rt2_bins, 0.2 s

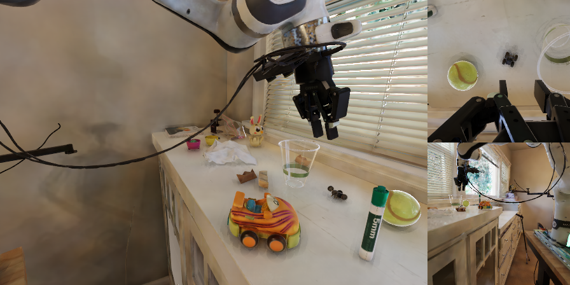R 669 -305 156, 16 -23 -96, 49 86 -13, 38. Camera 194 -461 263, 66 70 -28, 73 -69 -1

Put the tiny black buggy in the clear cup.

0 128 115 122 149 126 109 144
